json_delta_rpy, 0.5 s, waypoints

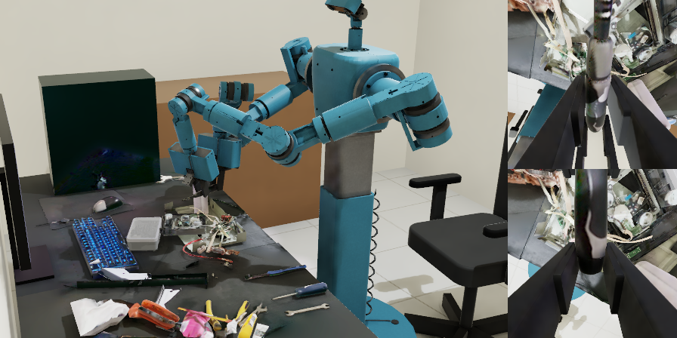R 453 -15 166, 11 9 -99, 58 -82 0, 20. L 509 24 169, -26 -19 -95, 58 -81 0, 18. Camera 939 1681 863, -32 -88 -34, -94 34 0

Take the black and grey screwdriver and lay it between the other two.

{"right": {"position": {"x": -5.1, "y": -4.9, "z": 10.1}, "grip": 0.57}, "left": {"position": {"x": 8.1, "y": 10.3, "z": -0.1}, "rotation": {"roll": 0.0, "pitch": 0.1, "yaw": -0.1}, "grip": 0.00}}
